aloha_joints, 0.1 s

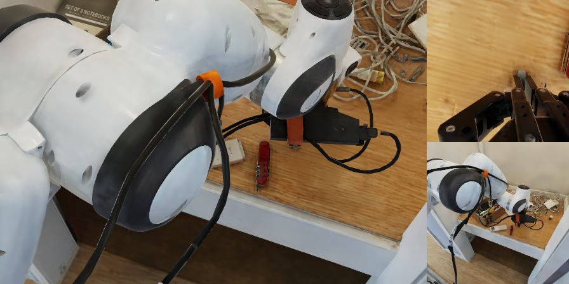R joints -13 45 -2 -98 1 143 -36, 643 -175 17, 0 0 -100, -36 93 0, 9. Camera 85 -266 930, 46 21 -86, 41 -91 0
[-0.235, 0.788, -0.037, -1.710, 0.017, 2.499, -0.634, 0.10]

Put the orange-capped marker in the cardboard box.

[-0.207, 0.649, -0.042, -1.786, 0.014, 2.434, -0.562, 0.00]
